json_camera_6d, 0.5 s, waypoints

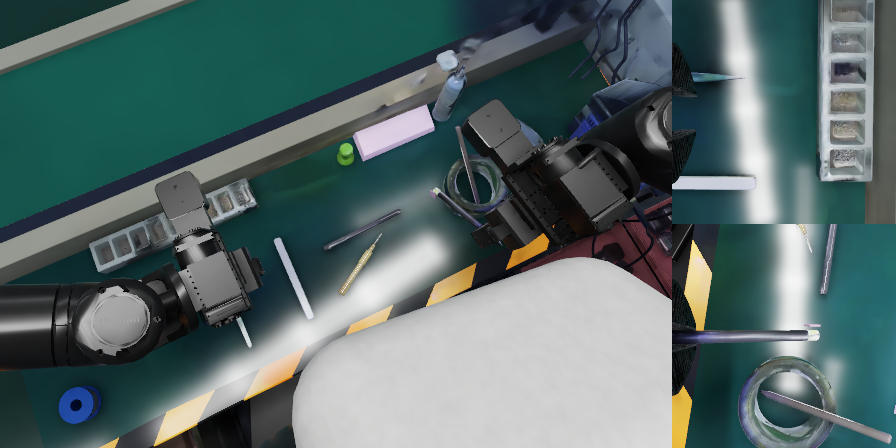R 223 10 729, -5 17 98, 81 -57 14, 9. L -149 79 755, -7 7 99, 91 -41 10, 23. Camera 846, 0 -23 -97
{"right": {"position": [0.223, 0.010, 0.729], "rotation": [-0.586, -0.802, 0.112, 0.809, -0.571, 0.141], "gripper": 0.009}, "left": {"position": [-0.149, 0.079, 0.755], "rotation": [-0.411, -0.911, 0.035, 0.909, -0.406, 0.098], "gripper": 0.023}}

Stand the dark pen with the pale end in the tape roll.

{"right": {"position": [0.287, -0.022, 0.739], "rotation": [-0.439, -0.845, 0.307, 0.897, -0.431, 0.096], "gripper": 0.000}, "left": {"position": [-0.149, 0.080, 0.755], "rotation": [-0.410, -0.912, 0.034, 0.910, -0.405, 0.092], "gripper": 0.024}}
